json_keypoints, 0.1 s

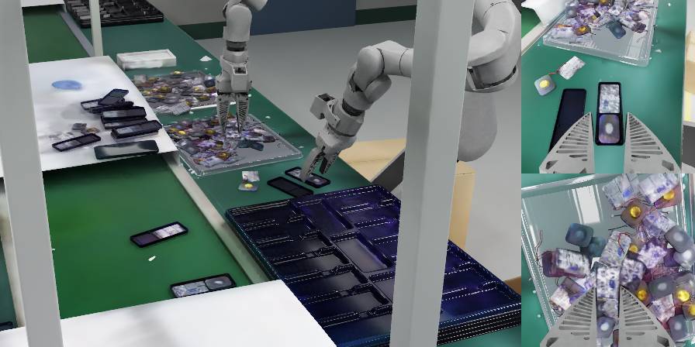R 433 -331 38, 5 -4 -100, 99 -16 6, 39. L 334 30 27, 17 -47 -87, -94 -34 0, 61. Camera 1126 1698 837, -33 -85 -40, -93 36 0
{"right": {"points": [426.8, -326.1, 157.6, 404.2, -326.4, 36.2, 462.3, -335.8, 39.7]}, "left": {"points": [313.7, 85.6, 131.5, 296.5, 15.6, 27.5, 372.1, 43.4, 27.5]}}

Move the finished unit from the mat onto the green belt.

{"right": {"points": [427.0, -326.1, 157.6, 408.6, -327.0, 36.4, 458.3, -335.1, 39.4]}, "left": {"points": [313.1, 84.9, 125.5, 294.4, 14.4, 21.7, 371.7, 42.6, 21.2]}}
